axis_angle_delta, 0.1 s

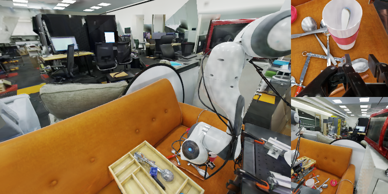R 333 37 238, -16 -62 -77, -92 38 -12, 34. Camera 335 585 903, 54 -68 -49, -79 -61 -3

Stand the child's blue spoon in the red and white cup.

position: -0.3 3.6 2.4; rotation: 0.05 0.32 0.95 2.3; gripper: 3.4
